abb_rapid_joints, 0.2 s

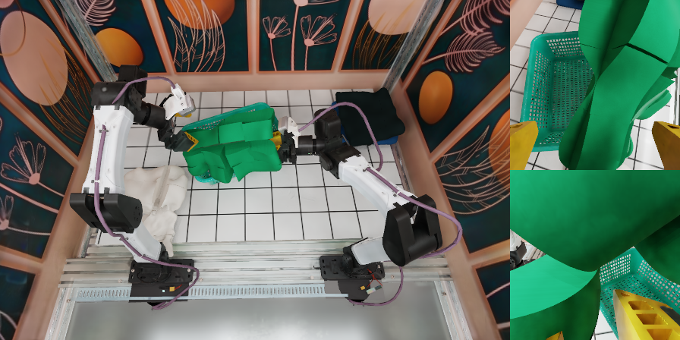R joints 24 81 57 3 -60 -18, 293 -33 272, 12 98 -19, 99 -12 -1, 26. L joints -2 98 115 -88 43 65, 331 180 319, 20 -69 -70, -96 -27 -1, 92. Camera -165 5 946, 49 0 -87, -2 -100 -1
T_ROB_R: MoveAbsJ [23.8,80.6,56.8,2.6,-59.6,-18.1], vmax, fine, tool0;
T_ROB_R: g_MoveTo 26.4;
T_ROB_L: MoveAbsJ [-1.6,97.9,114.6,-88.1,43.3,64.9], vmax, fine, tool0;
T_ROB_L: g_MoveTo 92.2;

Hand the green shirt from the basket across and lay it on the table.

T_ROB_R: MoveAbsJ [18.6,74.9,56.6,-10.1,-60.8,-24.7], vmax, fine, tool0;
T_ROB_R: g_MoveTo 0.0;
T_ROB_L: MoveAbsJ [0.0,95.3,114.9,-89.1,46.7,62.5], vmax, fine, tool0;
T_ROB_L: g_MoveTo 93.0;
